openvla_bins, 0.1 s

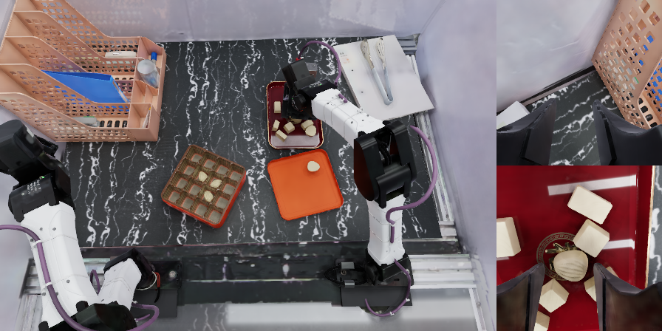R 152 -160 979, 5 -15 99, 100 8 -4, 50. L -495 -27 702, -78 -29 55, 45 -88 17, 40. Camera 894, -1 -34 -94

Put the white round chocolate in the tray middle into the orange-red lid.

128 129 130 127 128 128 137 128 128 128 128 128 128 111
